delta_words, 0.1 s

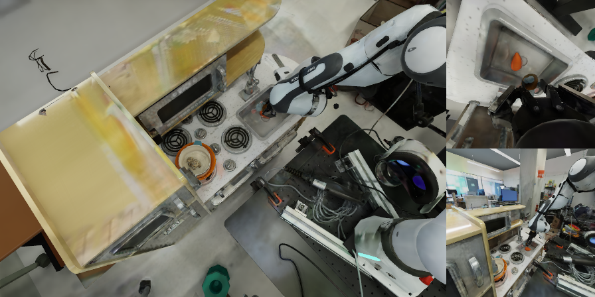R 187 929 499, -31 95 5, -32 -5 -95, 45. Camera 973, 0 95 33, 100 0 0

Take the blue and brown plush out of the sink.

R left 20 up 24 near 17 cw 1 close 40
